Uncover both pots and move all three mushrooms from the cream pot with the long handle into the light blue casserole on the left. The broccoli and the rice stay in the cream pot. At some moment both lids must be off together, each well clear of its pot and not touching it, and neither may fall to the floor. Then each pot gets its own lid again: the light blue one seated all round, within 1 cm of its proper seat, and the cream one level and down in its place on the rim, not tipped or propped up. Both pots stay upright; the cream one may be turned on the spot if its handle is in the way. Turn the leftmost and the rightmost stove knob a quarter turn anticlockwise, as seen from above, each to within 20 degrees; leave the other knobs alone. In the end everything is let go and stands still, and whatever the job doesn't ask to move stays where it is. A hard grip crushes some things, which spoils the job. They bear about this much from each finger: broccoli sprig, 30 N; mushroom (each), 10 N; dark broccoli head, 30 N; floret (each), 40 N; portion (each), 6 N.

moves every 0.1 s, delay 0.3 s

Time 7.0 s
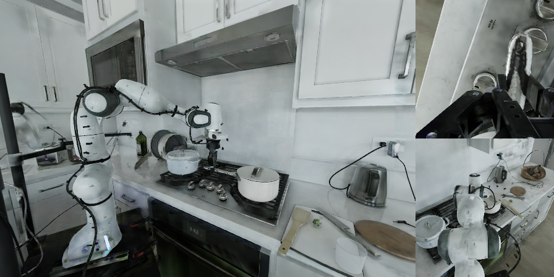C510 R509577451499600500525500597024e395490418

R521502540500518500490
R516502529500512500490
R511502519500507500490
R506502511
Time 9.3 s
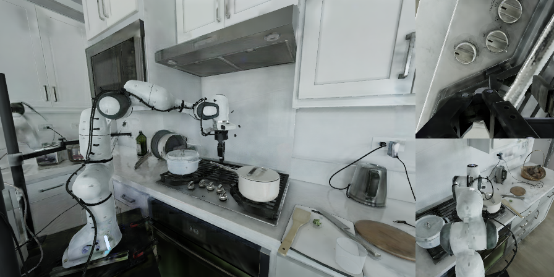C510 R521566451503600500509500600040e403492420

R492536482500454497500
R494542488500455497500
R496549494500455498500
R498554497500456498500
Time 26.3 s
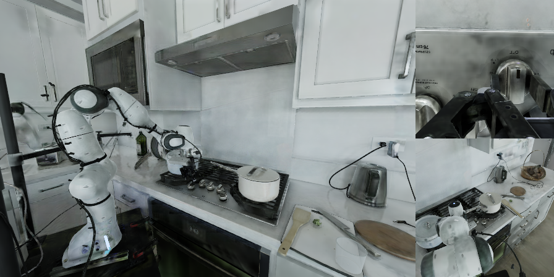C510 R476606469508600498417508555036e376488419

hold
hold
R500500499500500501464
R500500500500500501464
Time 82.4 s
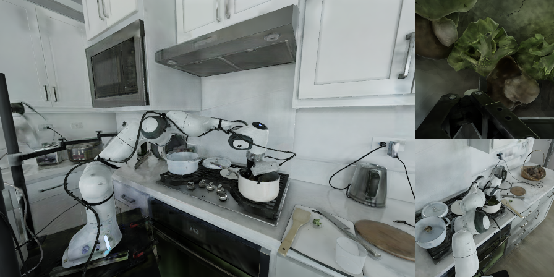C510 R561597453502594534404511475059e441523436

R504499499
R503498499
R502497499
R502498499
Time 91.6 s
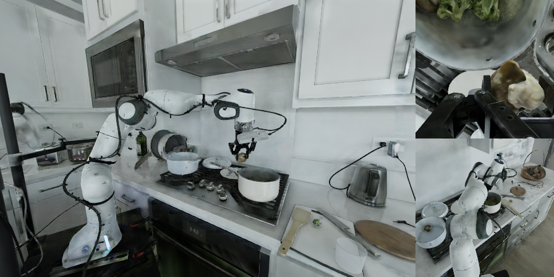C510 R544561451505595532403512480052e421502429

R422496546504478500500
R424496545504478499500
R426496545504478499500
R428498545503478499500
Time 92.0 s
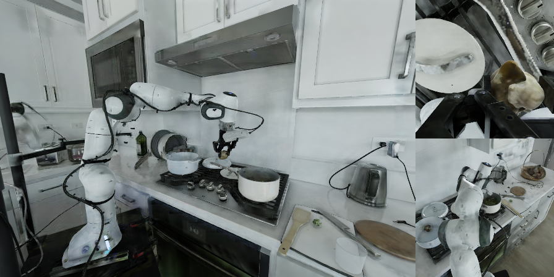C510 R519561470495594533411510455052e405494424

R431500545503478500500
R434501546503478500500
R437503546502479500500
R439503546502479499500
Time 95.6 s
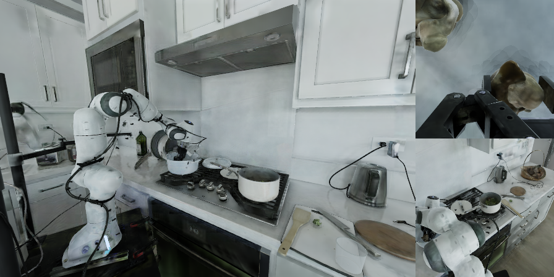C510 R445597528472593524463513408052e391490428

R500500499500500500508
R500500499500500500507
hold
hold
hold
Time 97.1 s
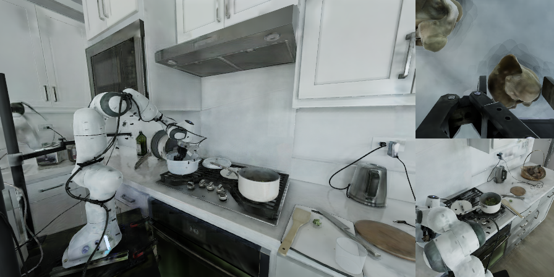C510 R446595528471593524463513408060e391490427

R532441471499511499500
R540452467498521500500
R552469459497534501500
R559482454497542502500
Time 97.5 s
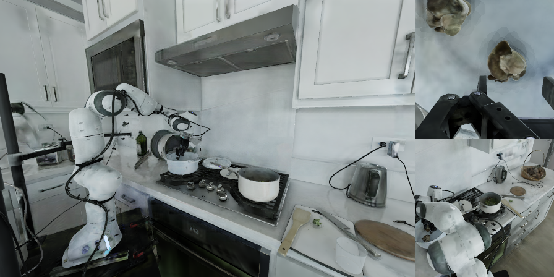C510 R452575523471592526463515408060e390489421

R564489451497547503500
R567493451498550502500
R566494452498551501500
R565495452498551501500
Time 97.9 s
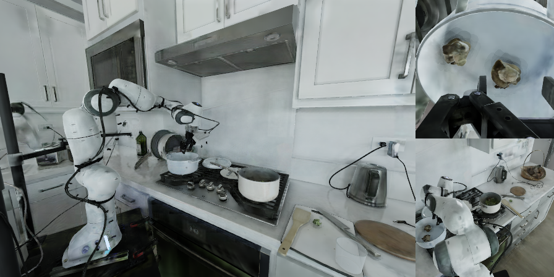C510 R467567512478592533437512423060e388488416

R564495453498551502500
R565495453498551502500
R567496453498552502500
R570497454498552502500
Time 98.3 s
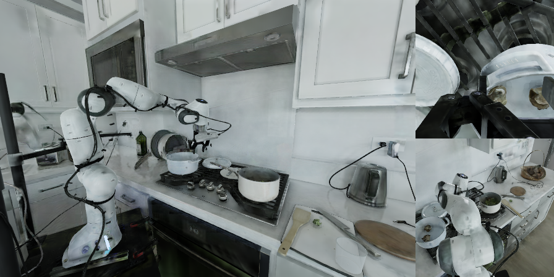C510 R491564494496592539405509470060e388488413

R574499456499551501500
R578502457500551501500
R581504458500551501500
R582506458500552501500
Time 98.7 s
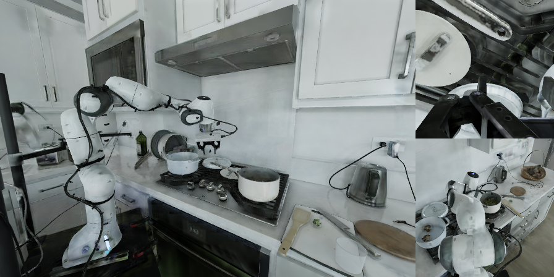C510 R510562479513592537402505521060e390489413

R584506459499552501500
R585506459499551501500
R586505459499551501500
R587505458499551500500
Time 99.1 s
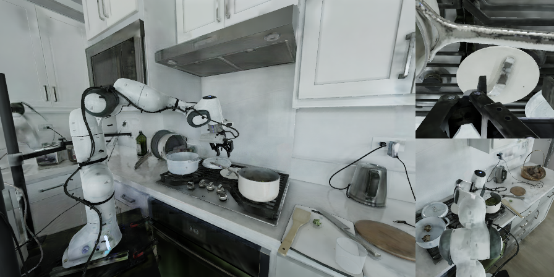C510 R528563466525592530421502561060e396490417

R586509460499552500500
R584513463499552500500
R574528475498537500500
R566540485497522500500
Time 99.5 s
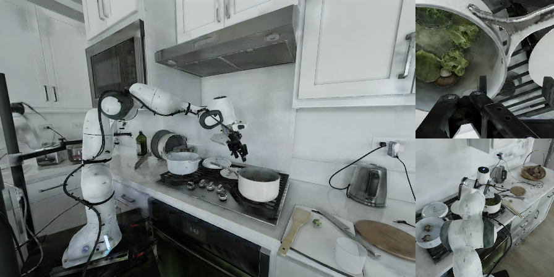C510 R550564452534593516461499592060e409495424

R547533495497510499500
R530520501498505499500
R518505505499503499500
R510495508
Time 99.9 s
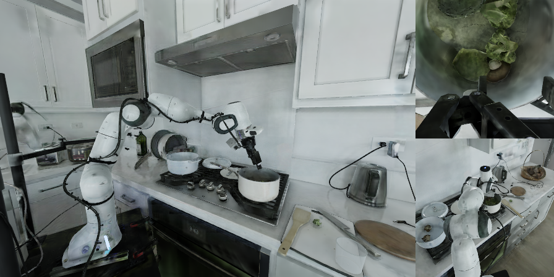C510 R568572443536593503495499600060e424504431

R506494507
R504496506
R503500505
R502502503
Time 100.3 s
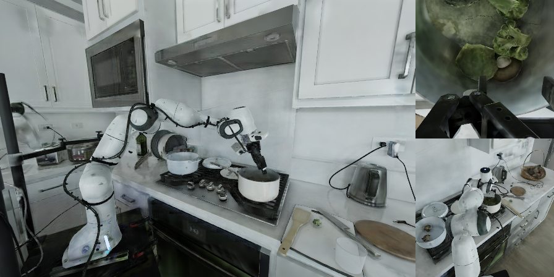C510 R574575442537593500498501600060e430509433

R502503502
R501502500
hold
hold
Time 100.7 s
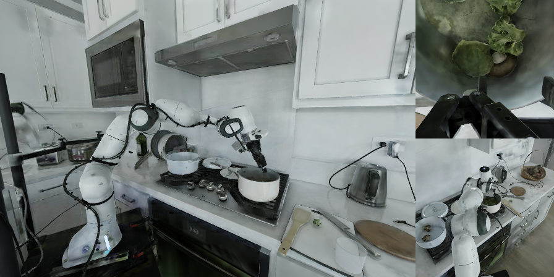C510 R574575443537593500499500600060e430510434

hold
hold
hold
hold
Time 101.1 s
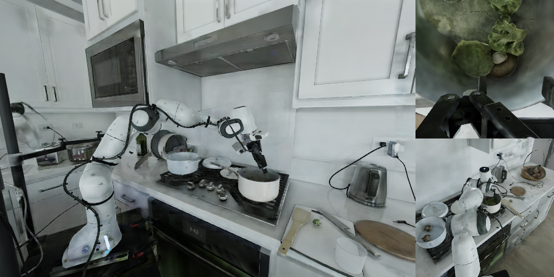C510 R575576443537593500499500600060e430510434

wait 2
R502507497500500500460
R506514494500500500460
R509522491500501500460
R512527489500501499460
R515528490500500498460
R518527491500500498469
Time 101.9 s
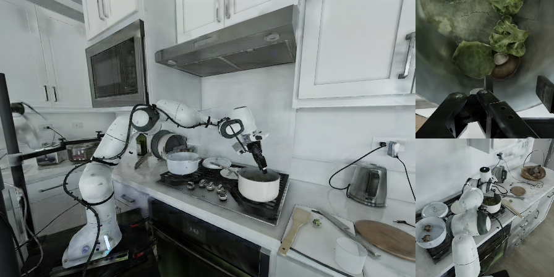C510 R575578442536593500500500600040e431511434

R516523494500499498478
R516519497500498497487
R515516499500498497500
R514514500500498497500
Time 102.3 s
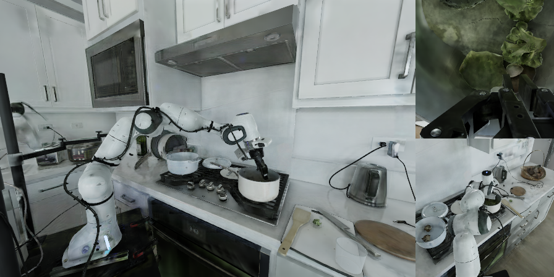C510 R577585439535594499502500600008e434514434

R514513499500498497500
R513511497500498497500
R512509493499498497500
R511506490499498497500
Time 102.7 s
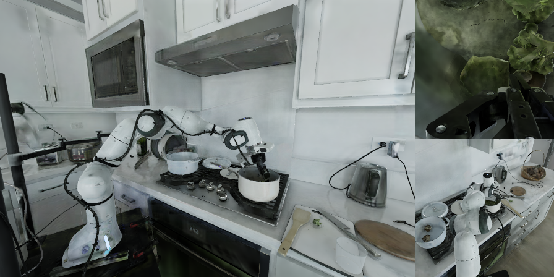C510 R579591439535594500502499600000e437517433

R509505488499498497500
R508505486499498498500
R506506485499498498500
R504506483499498498500
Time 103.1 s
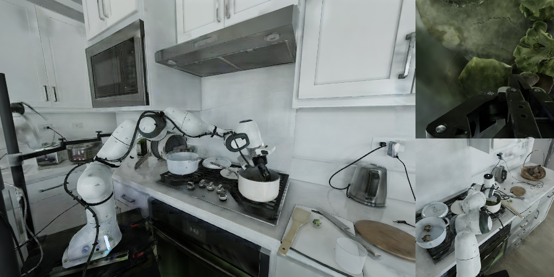C510 R580592437535594500502499600000e438518433

R504506485499498498500
R503506488
R503506489
R502506490
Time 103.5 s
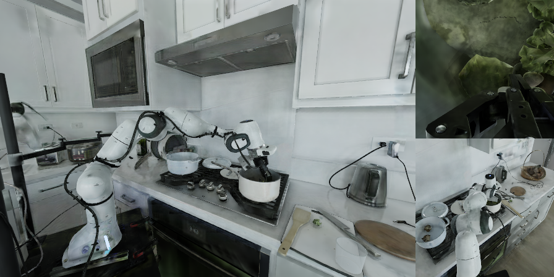C510 R581592435536593501501499600000e438518432

R502506490
R502506490
R502506491
R500506493
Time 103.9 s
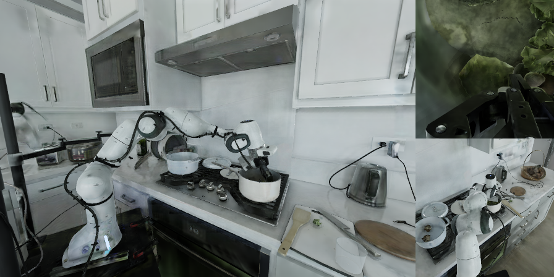C510 R581592434536593501501499600000e438518432

R499506496
R498506498
R498506498
R498506499
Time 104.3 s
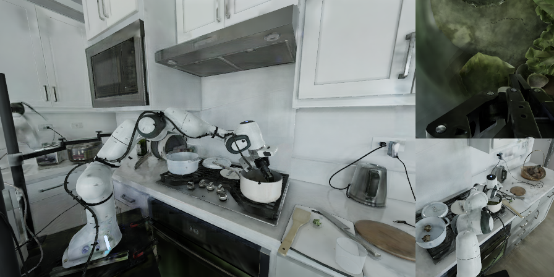C510 R582593433538593500500500600000e439518432

R498500500
R497494502
R497492504499494500500
R496491506499488500500
R495491509499482500500
R494491511499478500500
R493491514500476500500
R492491516500476500500
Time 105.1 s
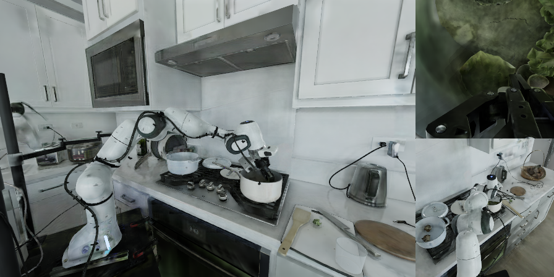C510 R582593433538593501493501600000e439518431

R491492518500477501500
R490492519500479501500
R489494521500485501500
R489496521501491501500
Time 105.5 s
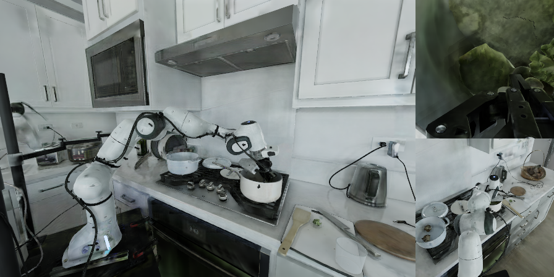C510 R582593434537592509468504595000e439517428

R490495519501496502500
R490495516502498502500
R490494513502498502500
R490494513
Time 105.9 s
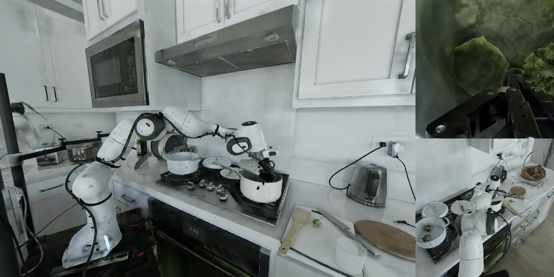C510 R582593436536592512458505591000e439517427

R490494513
R490494513
R492494511
R494495507
R497497503
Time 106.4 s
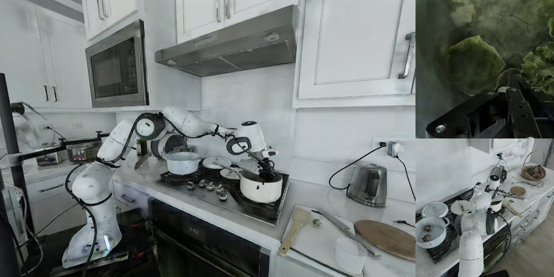C510 R581593438535593513457504590000e439517427

hold
R499501498
R500501497
R501501497
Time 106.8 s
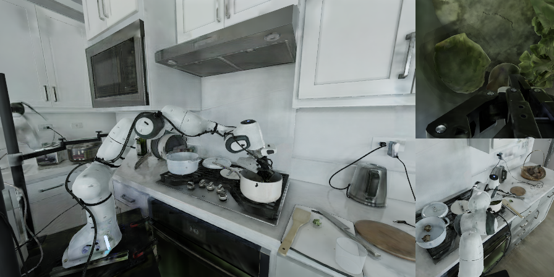C510 R579592441534593515456502590000e438516427

R501500497
R501500498
R501500498
hold
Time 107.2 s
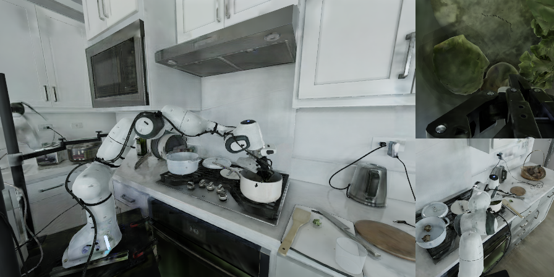C510 R579592441534593515456502590000e438516427

hold
R501500500499500500540
R501500500499500500540
R501500500499500500540
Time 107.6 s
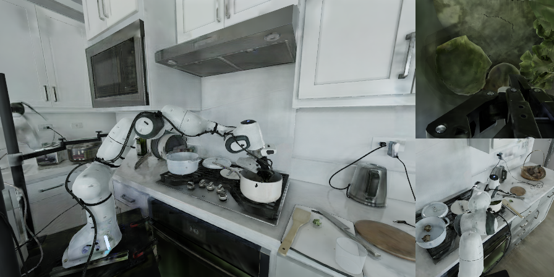C510 R579592440534593514456502590000e438516427

R501500500500500500540
R501500500500500500536
R501500500500500500528
R501500500500500500519
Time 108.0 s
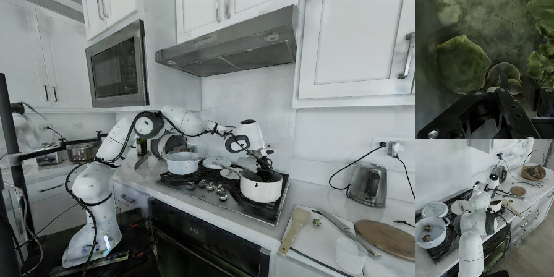C510 R579592440534593514456503590028e438515427

R501500500500500500510
hold
hold
hold
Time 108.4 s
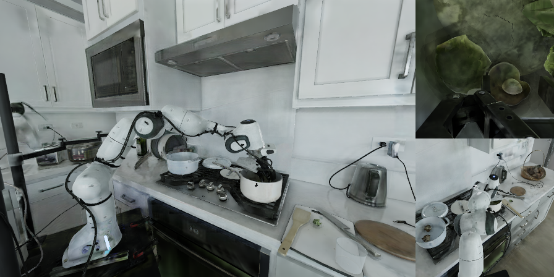C510 R579592440534593514456503590055e438515427

hold
R503502501500500500507
R505505503500500500508
R507507504500500500506
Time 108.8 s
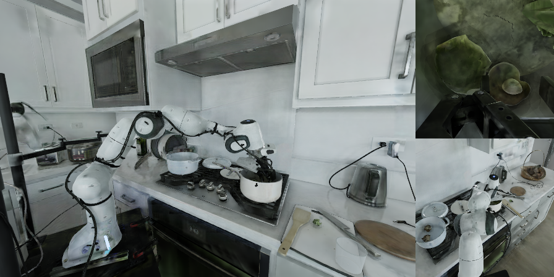C510 R579592440534593514456503590055e438516427

R509509506
R511510505
R512509503
R513509501
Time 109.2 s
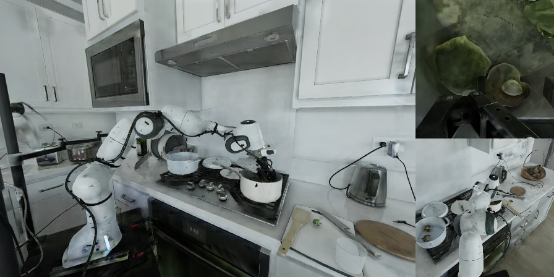C510 R579593441534593514456503590063e438516427

R513510499500502499500
R513511498500505500500
R513513497500507500500
R512516497500507500500
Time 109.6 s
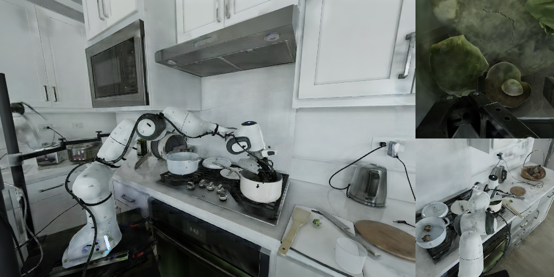C510 R581594442534593514456503590063e439518428

R512518497500505500500
R510518496499504500500
R509517495499504500500
R508516494499503500500
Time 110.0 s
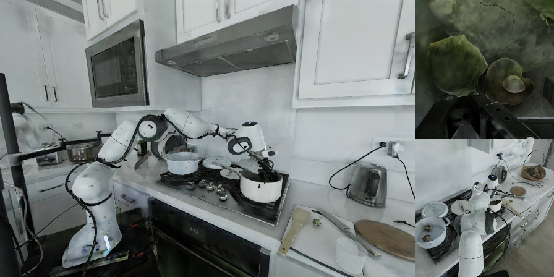C510 R583594442535593513459502591063e441519428

R507515493499503500500
R507514492499503500500
R507513492499503500500
R507507495
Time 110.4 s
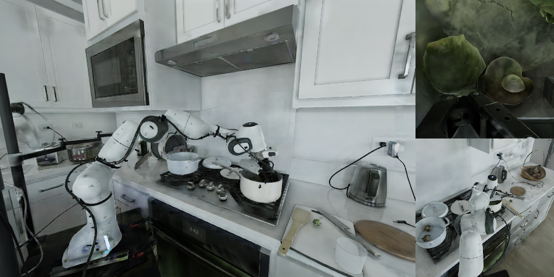C510 R583595443535593513459502591063e441520428

R506500499
R503495502
R501495502
R500496502
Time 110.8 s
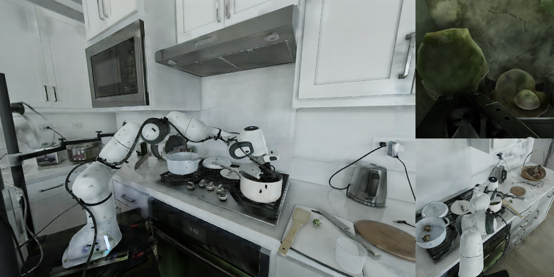C510 R584600440535593512461503592063e443522428

R499497502
R498499502
R498500502
R498500502
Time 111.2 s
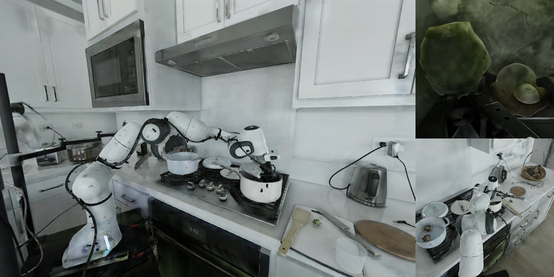C510 R585599441535593511462503592063e443523428

R498500502
R498500501
R498500501
R498500500
R498500500
R498500500
R498500500
R498500500
R498500499
R498500499
R497499497500501500500
R497498494
R496497492500503500500
R495497489500504500500
R495497488500504499500
R494498487500504499500
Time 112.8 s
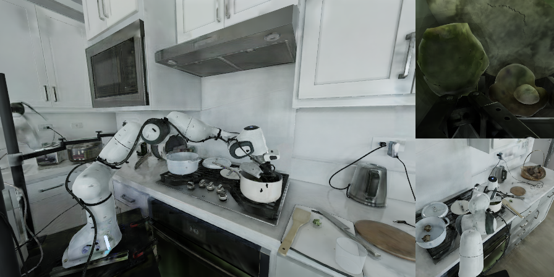C510 R585599441535593511462503592063e443522428

R493499486500504499500
R493499486500504500500
R494499489500503500500
R496498492
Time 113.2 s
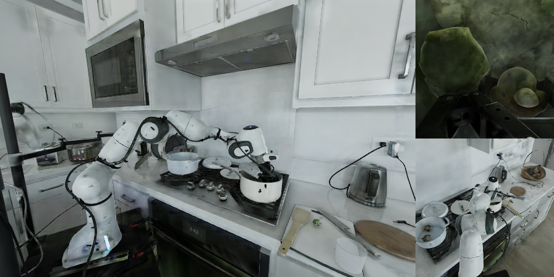C510 R583599438536593511466503594063e442521428

R498498495
R499498496
R500499496
R500499496
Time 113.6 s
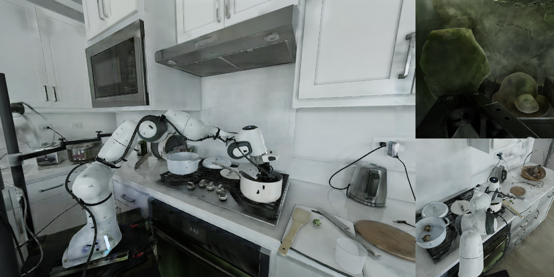C510 R582599437535593510467502594063e441519428

R500499497
R499499498
hold
hold
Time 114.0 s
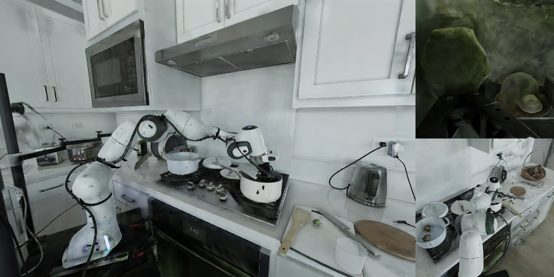C510 R582599436536593510468502595063e441519427

hold
hold
hold
hold
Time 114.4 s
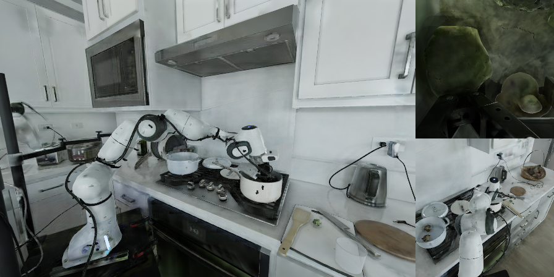C510 R582598435536593509468503595063e440519428

hold
R500500504
R500501507500501500500
R503502508501504500500
R507504507502506500500
R511506505502508500500
R515508503502509500500
R515508502501506500500
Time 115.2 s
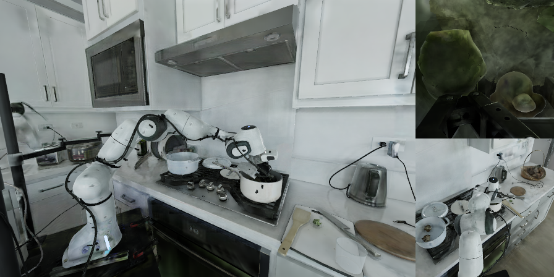C510 R582598438536593510471501596063e440519428

R515507502500503500500
R513506501
R511504501
R510504500
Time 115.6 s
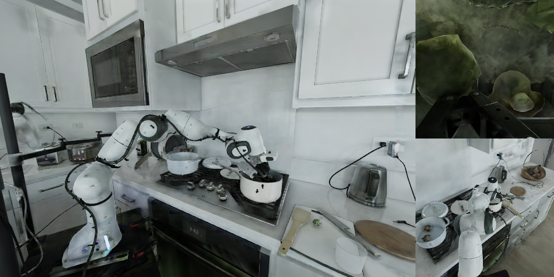C510 R582599438536593509477499597063e440519429

R510504501
R508503501
R506503501
R503502500
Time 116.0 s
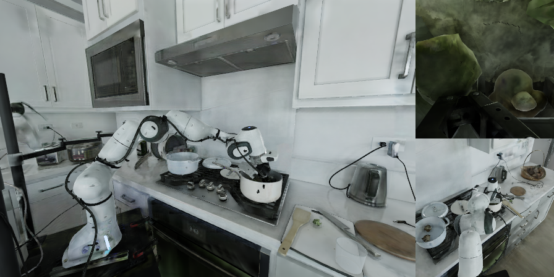C510 R584600438537593508478500598063e442521429

R501502499
R500502499
R499502499
R498502499
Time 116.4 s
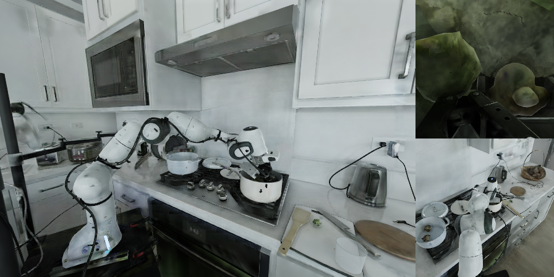C510 R586600439537593508478501597063e443523430

R498502499
R498502499
R498501497
R497499495
R495498493501501500500
R494497492
R492496490500502500500
R490495489500503500500
R488495489500503500500
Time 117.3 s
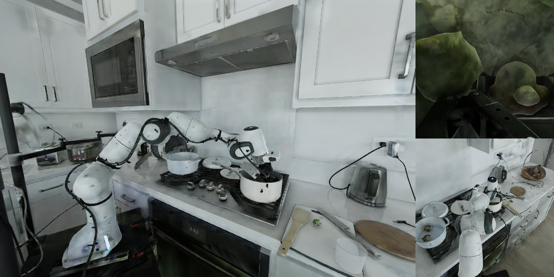C510 R586600438536593508478500598063e443523430

R486494489500503500500
R485493489500503500500
R484492488500503500500
R485492491
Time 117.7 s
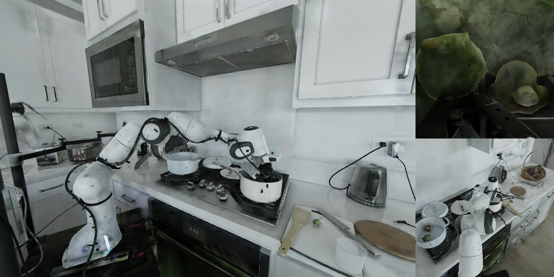C510 R586600437536593508480500598063e443523429

R487493493
R489493496
R490492497
R491492497
